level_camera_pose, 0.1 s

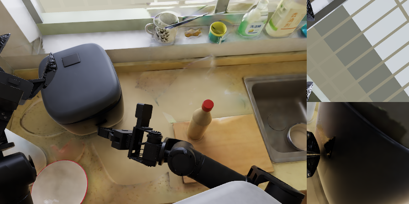R -195 746 294, -75 49 44, 63 73 27, 0. L -311 416 405, 14 -9 99, 79 61 -6, 92. Camera 821, 0 88 48, 100 0 0
R451687323425549544563573527000 L422604351514491599579561494092

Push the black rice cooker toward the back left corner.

R452683328426546548563573527000
